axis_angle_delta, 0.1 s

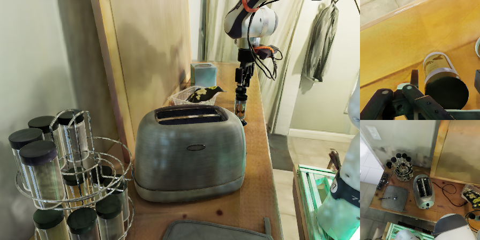R 315 -523 74, 0 1 -100, 33 94 1, 66. Camera 269 532 422, 27 -85 -44, -95 -30 -1

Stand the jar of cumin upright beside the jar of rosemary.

position: 0.2 -0.2 0.4; rotation: -0.53 -0.67 0.52 0.1; gripper: 6.6
